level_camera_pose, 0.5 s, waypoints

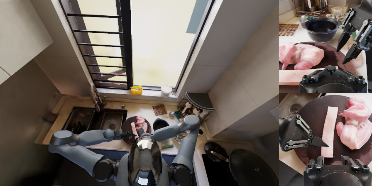R 19 1115 362, -16 93 34, 90 0 44, 45. L -12 1137 388, 80 57 19, 22 0 -97, 0. Camera 1433, 1 76 64, 100 -2 0
R505779340484593534590500544045 L497784347580557519522500403000

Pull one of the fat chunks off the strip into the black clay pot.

R501784341487594532592499539045
